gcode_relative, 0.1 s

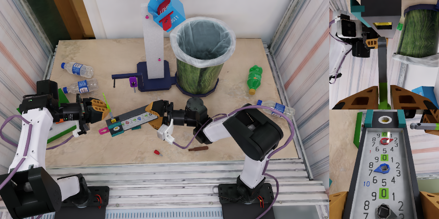R 263 48 161, 16 98 -8, 16 5 99, 68. L 234 187 263, 24 -91 -33, 93 32 -19, 8. Camera -168 -5 967, 49 0 -87, -2 -100 -1

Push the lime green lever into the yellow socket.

T1 G91 G1 X0.0 Y0.0 Z0.0 A0.0 B0.0 C0.0 S26.8
T2 G91 G1 X-0.2 Y-0.1 Z-1.1 A0.0 B0.0 C0.0 S1.8
